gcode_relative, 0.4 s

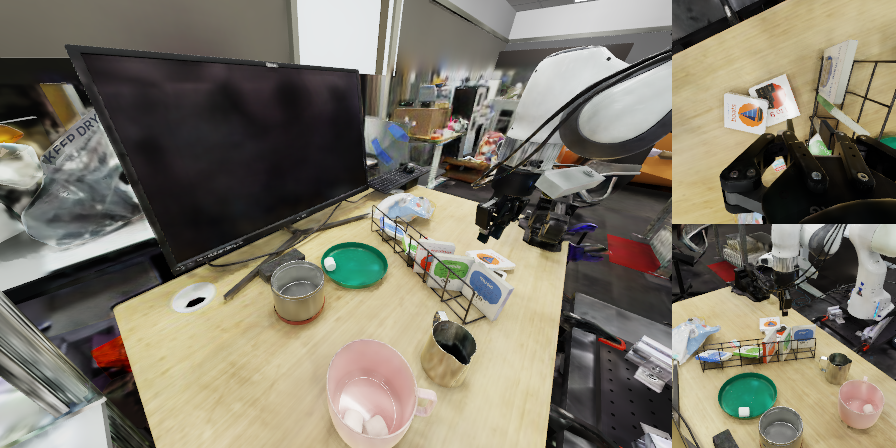R 402 -64 149, 2 1 -100, 39 92 1, 40. Camera 356 515 444, 58 -63 -51, -73 -68 1

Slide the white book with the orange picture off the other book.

G91 G1 X18.7 Y-41.3 Z-4.4 A0.0 B0.0 C2.1 S45.1
